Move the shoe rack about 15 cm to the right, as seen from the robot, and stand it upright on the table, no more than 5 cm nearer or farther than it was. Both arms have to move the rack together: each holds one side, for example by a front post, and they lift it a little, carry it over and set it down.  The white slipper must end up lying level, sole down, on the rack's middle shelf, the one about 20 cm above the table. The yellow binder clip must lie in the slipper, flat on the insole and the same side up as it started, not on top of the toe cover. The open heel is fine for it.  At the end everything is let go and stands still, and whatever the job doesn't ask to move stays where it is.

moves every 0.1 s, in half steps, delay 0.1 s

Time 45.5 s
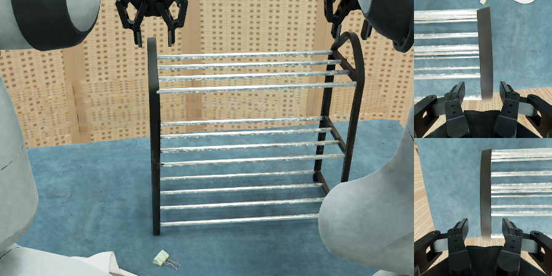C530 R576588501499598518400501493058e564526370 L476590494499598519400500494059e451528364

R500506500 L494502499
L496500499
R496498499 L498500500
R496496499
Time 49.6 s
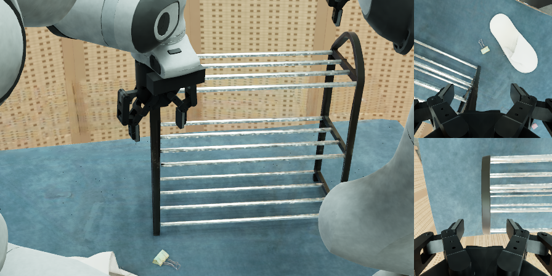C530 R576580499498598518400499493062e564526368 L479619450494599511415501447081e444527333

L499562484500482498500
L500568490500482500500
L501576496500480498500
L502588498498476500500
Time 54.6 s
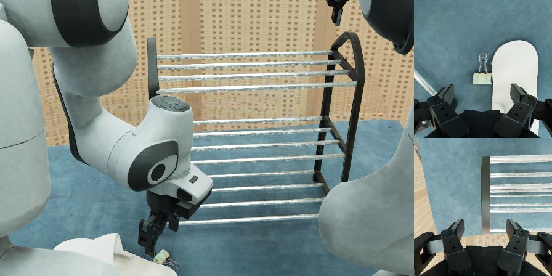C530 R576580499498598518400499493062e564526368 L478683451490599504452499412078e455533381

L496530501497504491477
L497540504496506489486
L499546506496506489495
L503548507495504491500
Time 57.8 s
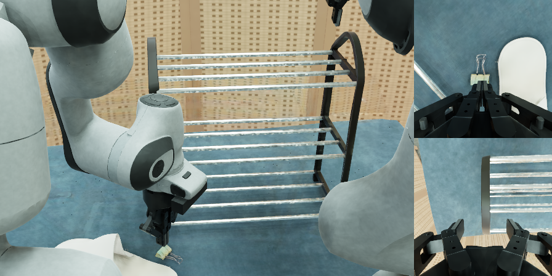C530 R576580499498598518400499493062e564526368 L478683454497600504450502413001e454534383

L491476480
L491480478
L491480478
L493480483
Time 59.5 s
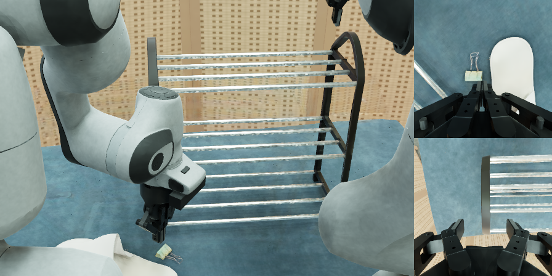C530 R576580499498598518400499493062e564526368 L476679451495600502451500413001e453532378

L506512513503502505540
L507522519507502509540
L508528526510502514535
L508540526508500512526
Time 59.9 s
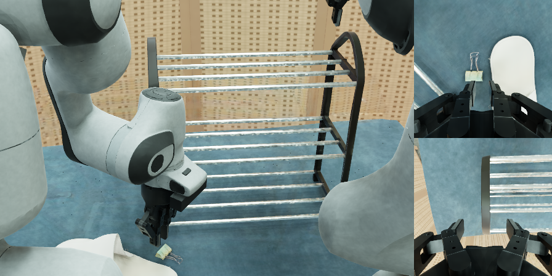C530 R576580499498598518400499493062e564526368 L476681452491600504449499414029e454533380

L510546526507500507518
L508550524506498503510
L507552521506498501500
L505546517506498501500
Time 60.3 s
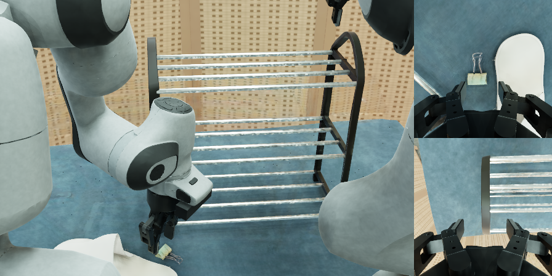C530 R576580499498598518400499493062e564526368 L477687453488599505448498415047e455535385

L504540515506498501500
L506530513506498501500
L506522513506498501500
L504518511
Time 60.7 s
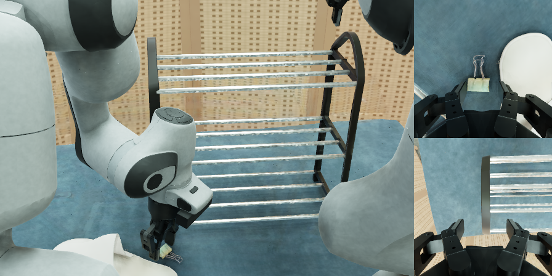C530 R576580499498598518400499493062e564526368 L477691454488599505448498415047e456538390

L503516507
L501516506
L501514504
L503510507504498501460
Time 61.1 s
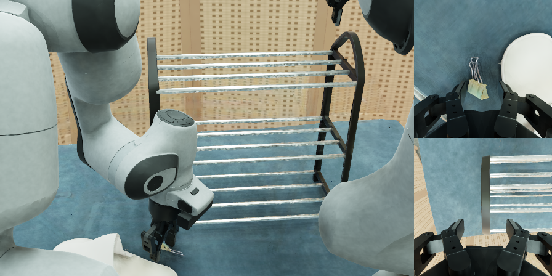C530 R576580499498598518400499493062e564526368 L477692454488599505448498415047e456538390

L503508509504498501460
L503508509504498501460
L503510507504498501465
L501512504504498501467
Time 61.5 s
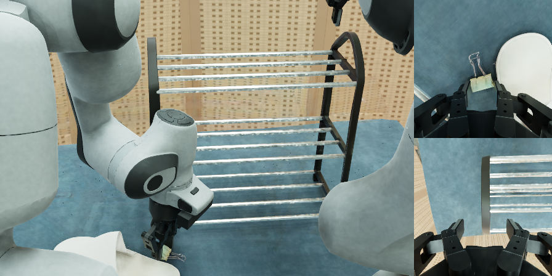C530 R576580499498598518400499493062e564526368 L478692454488599505448498415033e456538390

L501510504504498501467
L501510504502498498467
L501510504
L501510504
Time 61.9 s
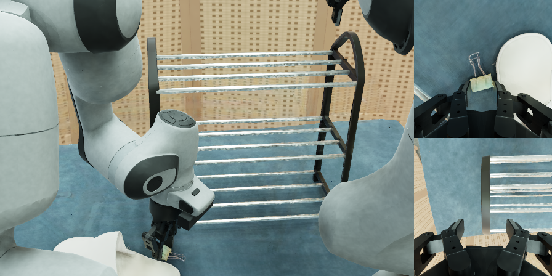C530 R576580499498598518400499493062e564526368 L478692455487599506448499415033e457538390

L501510504
L501510504
L502498502
L502486502
L502466498
L502446498
L503434496
L499426492
L492438487
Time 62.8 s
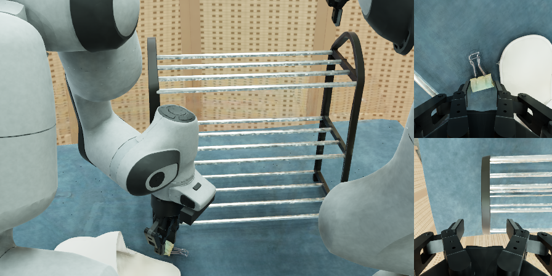C530 R576580499498598518400499493062e564526368 L479688456489599507450501414033e456537388

L489452482
L488466478
L488474476
L488478476
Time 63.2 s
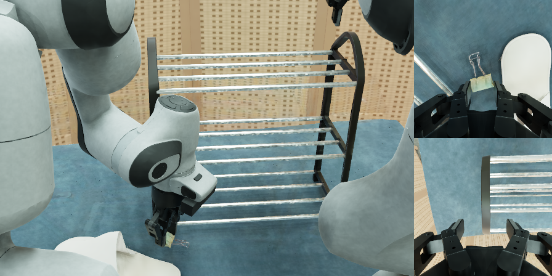C530 R576580499498598518400499493062e564526368 L479684456489599508449501414033e455535385

L489478482
L491480490
L497486495
L500494500
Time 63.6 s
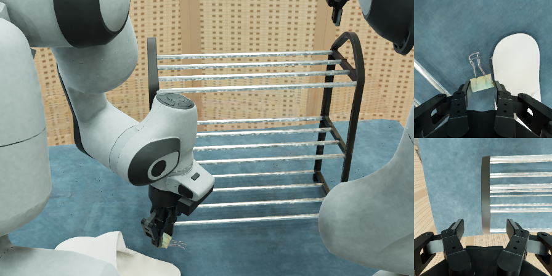C530 R576580499498598518400499493062e564526368 L478682454488599507449500414033e455534382

hold
L504504503
L502506502
L502506502
L502506502
L502506502
L502506502
L502506502
L502506502
L501504504
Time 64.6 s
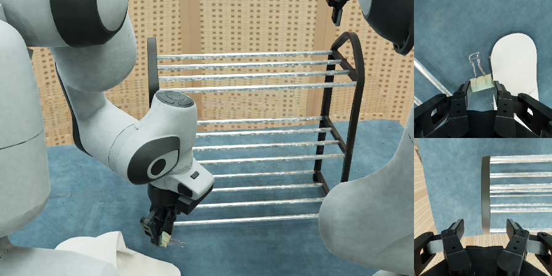C530 R576580499498598518400499493062e564526368 L478681453488599507449499414033e455533381

L503502505
L503500507
L503500507
L503500507
L501500504
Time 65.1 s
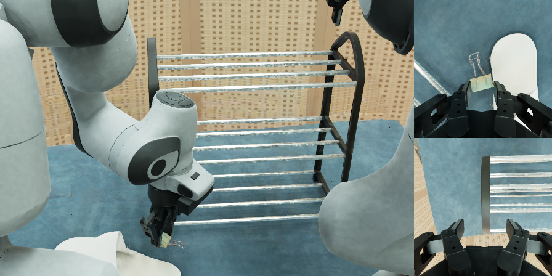C530 R576580499498598518400499493062e564526368 L478682454488599507449499414033e455533381

hold
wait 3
L490500484500496500490
L479498468
L465492443500490500490
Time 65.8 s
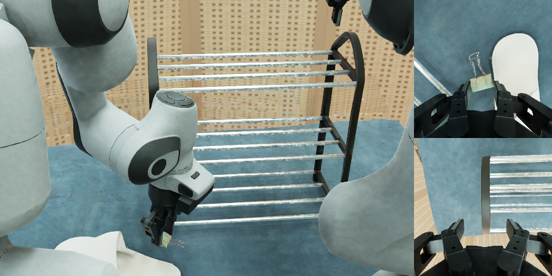C530 R576580499498598518400499493062e564526368 L478682454488599506449499414033e454533381

L452484423502488500490
L452476423504486499490
L457488430506486499490
L465502441506488499490
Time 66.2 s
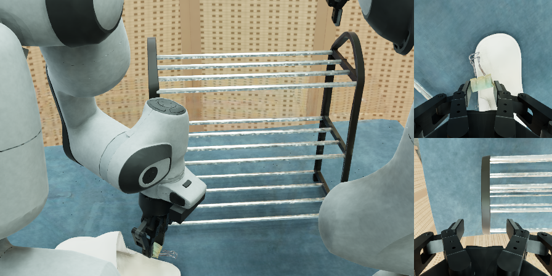C530 R576580499498598518400499493062e564526368 L472683445487599504453497412033e454532378

L473514453506490499490
L481514466504492499490
L488516478504494499490
L492520487
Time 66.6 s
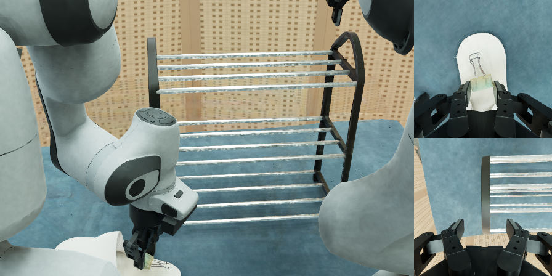C530 R576580499498598518400499493062e564526368 L469685440487599504457498410033e453531376

L495522491
L497526491
L499522492
L499520494
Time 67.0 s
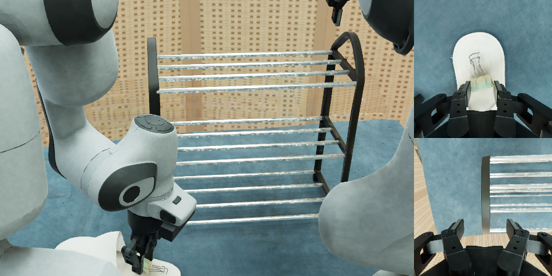C530 R576580499498598518400499493062e564526368 L469688439487599504457499410033e452532379

L500518498
L502514500
L504512501
L506510501
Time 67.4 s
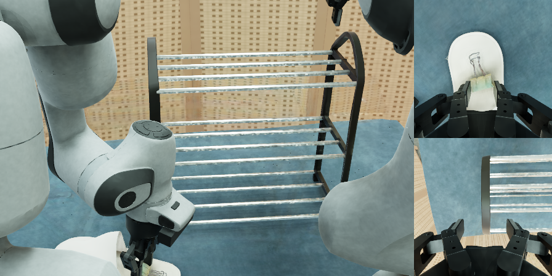C530 R576580499498598518400499493062e564526368 L468690439487599504457498410033e452533381

L506508501
L504506501
L504504501
L504504501504498501523
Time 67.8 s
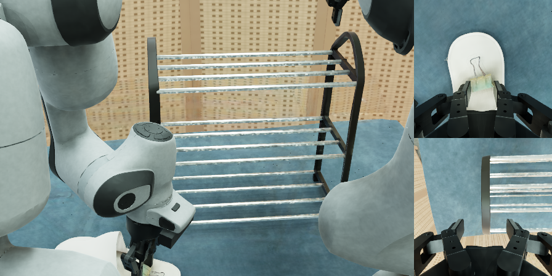C530 R576580499498598518400499493062e564526368 L468690439487599504457499410033e453533382

L504504501502498500523
L504504501502500500523
L504504501502500498517
L502502500502500498508
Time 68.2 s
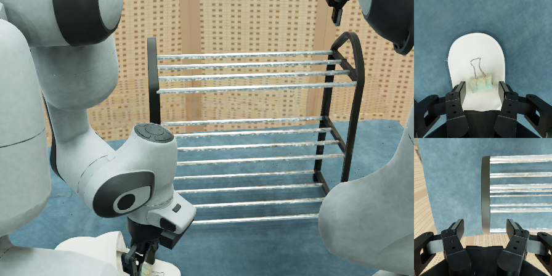C530 R576580499498598518400499493062e564526368 L469691439487599505458499409056e453534382

hold
hold
hold
hold
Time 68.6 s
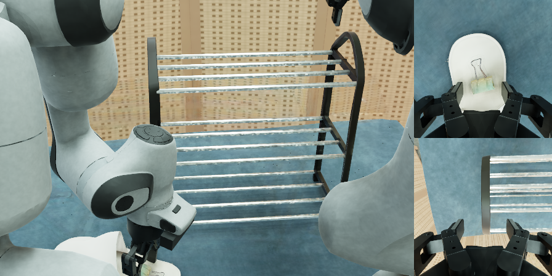C530 R576580499498598518400499493062e564526368 L469691439488599506458500409056e453533382

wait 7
L501474496500498500500
L503450494500496500500
L499442492497480495500
L490442486493468493500
L477452480491458492492
L472462475488454490492
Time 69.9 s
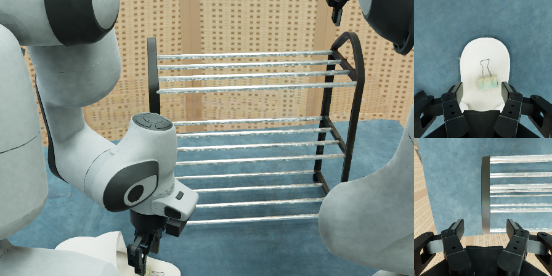C530 R576580499498598518400499493062e564526368 L470685441492600504472501404053e453531377

L470472473486452489495
L472478471486452489500
L474480471485452491500
L476482472483452491500
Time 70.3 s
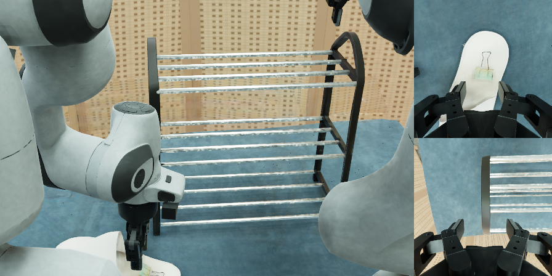C530 R576580499498598518400499493062e564526368 L466682439497600498498498400048e452530372

L478482474483450491500
L480480476481448491500
L481480481481446491500
L480480485481446491500
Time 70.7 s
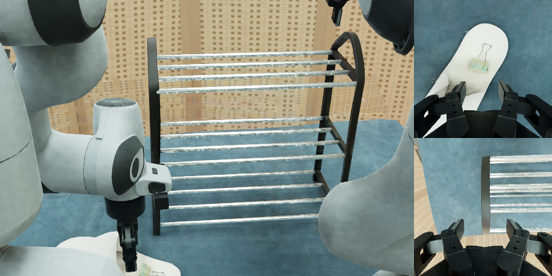C530 R576580499498598518400499493062e564526368 L463681436502600491523490403048e451529371

L482480489479446492500
L482480489479446492500
L483480491479446492500
L485480493477446492500
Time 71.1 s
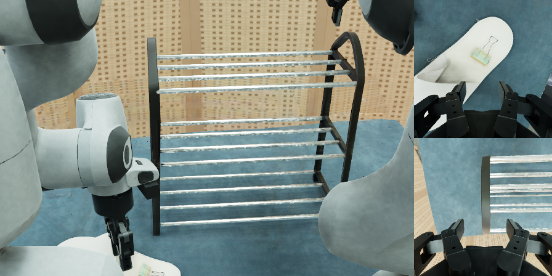C530 R576580499498598518400499493062e564526368 L459680435507598484548483414048e449529370

L487480496477446492500
L488480498475446494500
L491482503475446494500
L495484505475448494500
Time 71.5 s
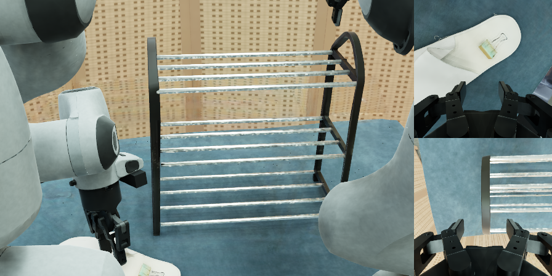C530 R576580499498598518400499493062e564526368 L455677435513597478569475432048e448529371

L500486512473448493500
L502488514470448495500
L507488519470448495500
L509490522470448497500
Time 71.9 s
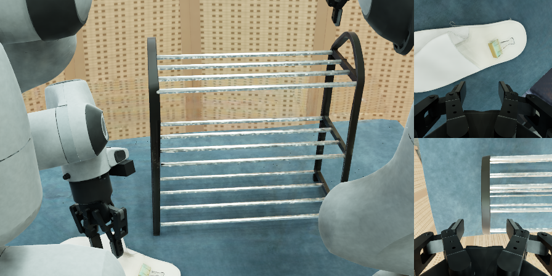C530 R576580499498598518400499493062e564526368 L453675436519594472584470455048e446530373

L512490524468448497500
L514492525468450497500
L514492527468450497500
L516494527468450497500
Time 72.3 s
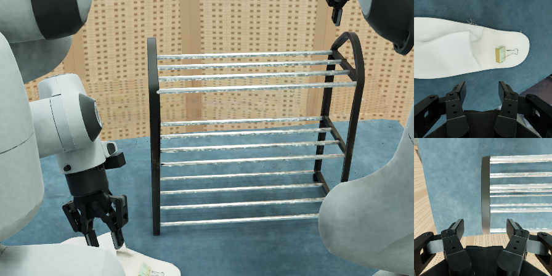C530 R576580499498598518400499493062e564526368 L452674439524591466593468482048e445532378

L515494529466450498500
L515494529466452498500
L515494529464452498500
L515496531464452500500
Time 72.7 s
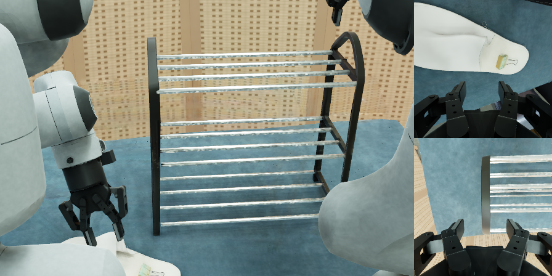C530 R576580499498598518400499493062e564526368 L452673443530586459595472510048e444534384

L515496531464452500500
L515498531464454500500
L515498531464454500500
L515498531463456502500
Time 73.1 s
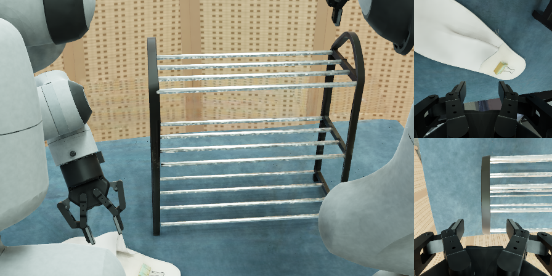C530 R576580499498598518400499493062e564526368 L451674446535581454591481536048e443538390

L515498533461456502500
L515496533461456502500
L514498535461458504500
L512498535461458504500
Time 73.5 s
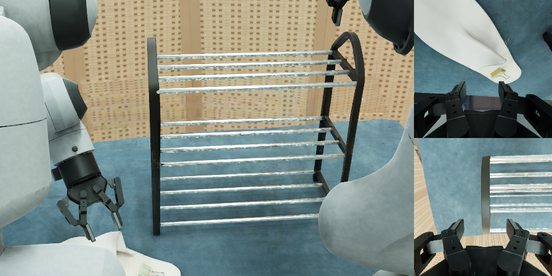C530 R576580499498598518400499493062e564526368 L450674449540576448582495557048e442542397

L512498535461460504500
L512498535459460503500
L512500535459460505500
L512500535459460505500
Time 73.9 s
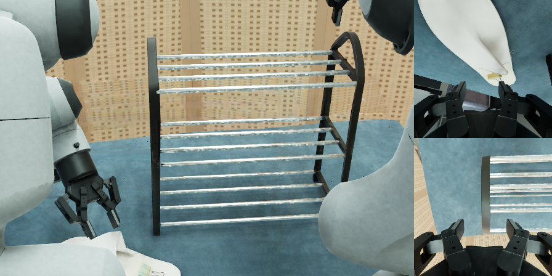C530 R576580499498598518400499493062e564526368 L449675452545569443569514571048e441548403

L512500535459462505500
L512500535459464505500
L510500534458464507500
L510500536456464507500
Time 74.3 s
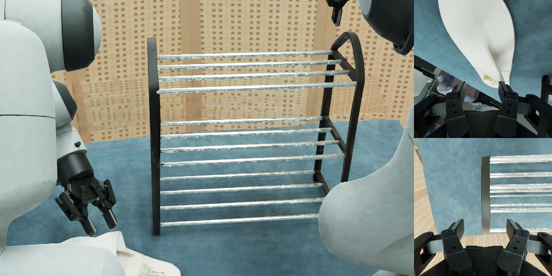C530 R576580499498598518400499493062e564526368 L447676454549562439552535578048e439555409

L510500536456466507500
L508500538456466507500
L508502538459470505500
L508500538463472504500
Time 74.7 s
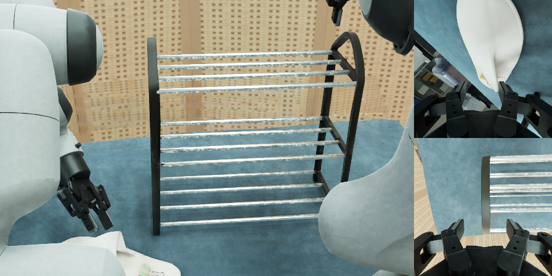C530 R576580499498598518400499493062e564526368 L446678457553555435534556575048e438562415

L508498536469478501500
L510498534474480500500
L511496532476482498500
L513492529483486495500
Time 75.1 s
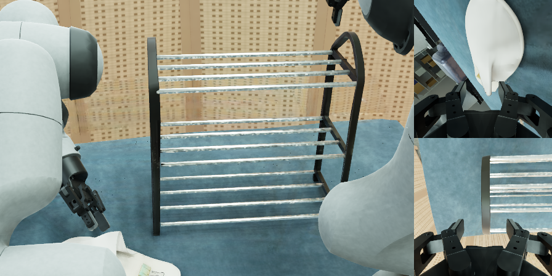C530 R576580499498598518400499493062e564526368 L444680460555550433523568569048e437569419

L512492526485488493500
L512490526485488491500
L514488523489490490500
L517488521494492487500
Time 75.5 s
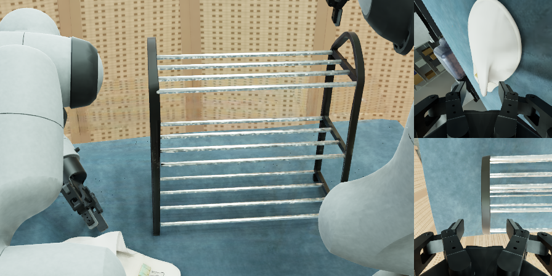C530 R576580499498598518400499493062e564526368 L443681461556547432517574565048e436572421

L517486517496494487500
L520484515498494486500
L520482514498494486500
L520482514498494486500
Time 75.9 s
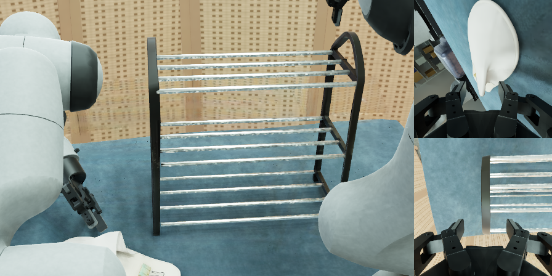C530 R576580499498598518400499493062e564526368 L444680462557546432517574565048e435574421

L514488511500496488500
L509494508499498492500
L505498505
hold
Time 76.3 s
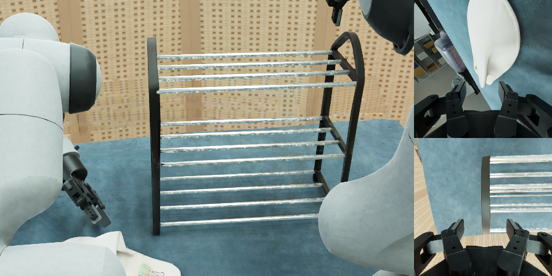C530 R576580499498598518400499493062e564526368 L445679463561543433519574564048e435575422

hold
hold
hold
hold
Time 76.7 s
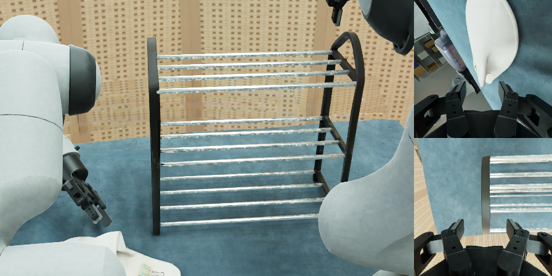C530 R576580499498598518400499493062e564526368 L446679464561542433519574564048e435576422

hold
hold
L506506489
L516512478
L523518469502500500487
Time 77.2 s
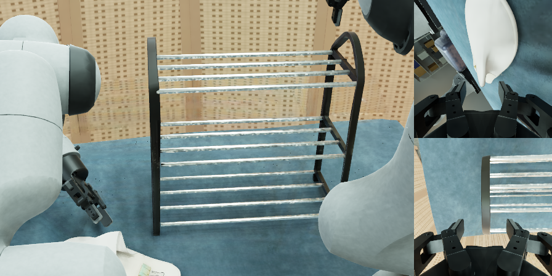C530 R576580499498598518400499493062e564526368 L446679463561542433520574564048e435576422

L529522462502500502487
L529524462504500503491
L530518467
L525512472505498505500
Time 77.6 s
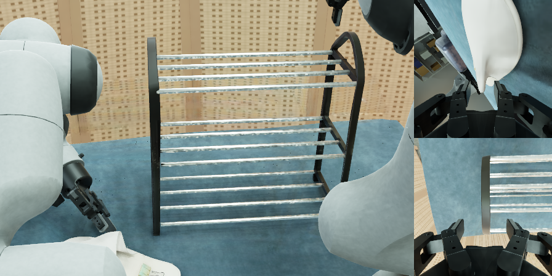C530 R576580499498598518400499493062e564526368 L449683459561540432522574563036e436576422

L522506475505498505500
L517502481505498505500
L515502482505498505500
L513502486505498505500
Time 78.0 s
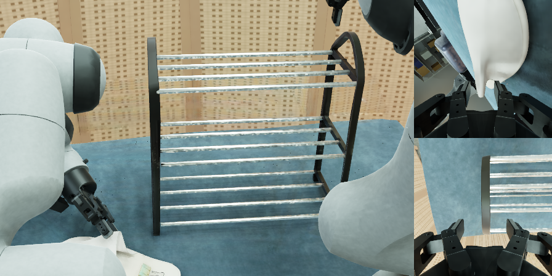C530 R576580499498598518400499493062e564526368 L451684457561540431522575563036e437575422

L511502486505498505500
L510500488505498505500
L508500489505498505500
L508500491505498505500
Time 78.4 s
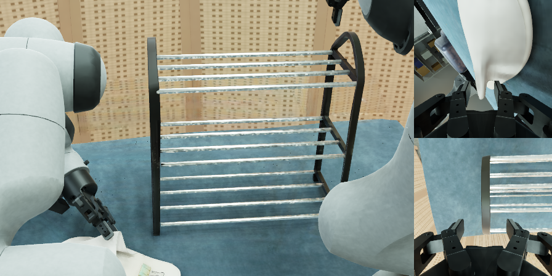C530 R576580499498598518400499493062e564526368 L452684457561540431522575563036e437574421

L508500491505498505500
L508498491505498505464
L506498489502498502464
L502500490500498502467
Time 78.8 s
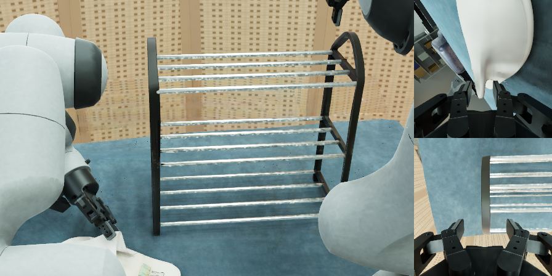C530 R576580499498598518400499493062e564526368 L453684456561543433520573565023e438572421

L497502493500498502476
L494506497500500502484
L496504499500500500484
L498504502500500500485
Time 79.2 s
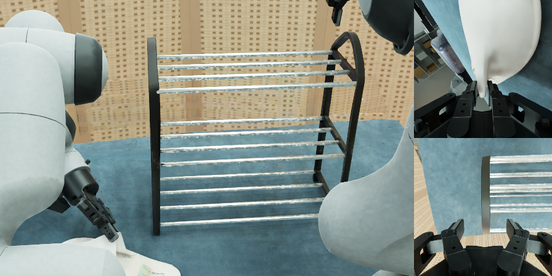C530 R576580499498598518400499493062e564526368 L453683455561543433520573565015e438570420

L498504502
L498504502
L500504502
L500504502
L500486502
L500468502
L500452502
L500436502
L500440498
L503452492
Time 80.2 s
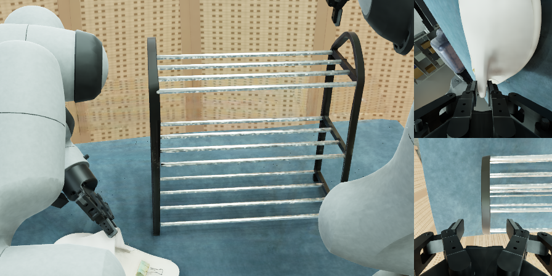C530 R576580499498598518400499493062e564526368 L452679457561545435519572567015e439568419

L504466488494502499490
L504476487492502499490
L502480486492502499490
L502480488492502499490
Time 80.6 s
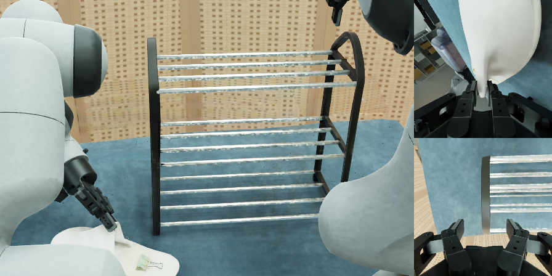C530 R576580499498598518400499493062e564526368 L452677457561544434520572567015e439566418

L499482492494500501490
L499486496
L496490497
L496494497
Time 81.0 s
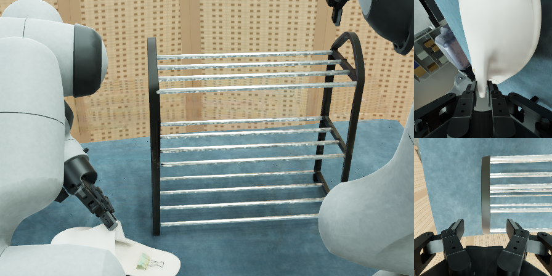C530 R576580499498598518400499493062e564526368 L453675456561543434520573565015e439566417

L496498497
hold
hold
hold
